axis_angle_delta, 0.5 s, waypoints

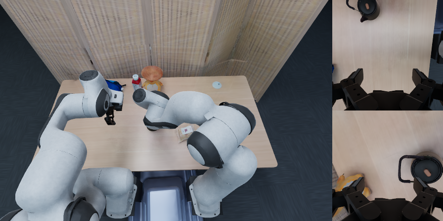R 471 49 191, 38 -16 -91, -84 36 -41, 85. L 333 260 319, 1 -2 -100, -100 -2 -1, 85. Camera -91 -22 1100, 50 0 -86, -1 -100 0

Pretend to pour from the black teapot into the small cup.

right position: -0.9 0.0 -0.7; rotation: 0.36 0.86 -0.35 2.5; gripper: 8.5
